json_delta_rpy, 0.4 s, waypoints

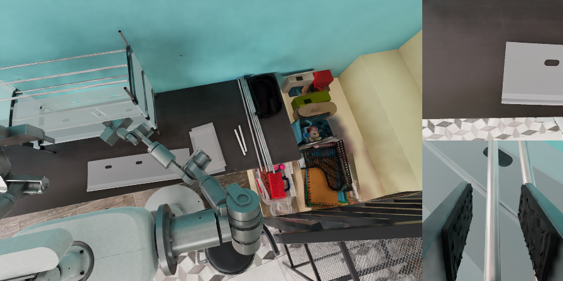R 593 170 174, 61 59 -53, 69 -72 -1, 27. L 483 418 310, 3 -3 -100, 0 -100 3, 94. Camera 70 -319 1260, 27 -5 -96, -20 -98 0

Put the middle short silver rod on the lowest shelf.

{"right": {"position": {"x": -52.6, "y": -3.7, "z": 9.0}, "rotation": {"roll": 10.5, "pitch": 8.2, "yaw": 0.9}}, "left": {"rotation": {"roll": 0.0, "pitch": 0.1, "yaw": 0.0}}}
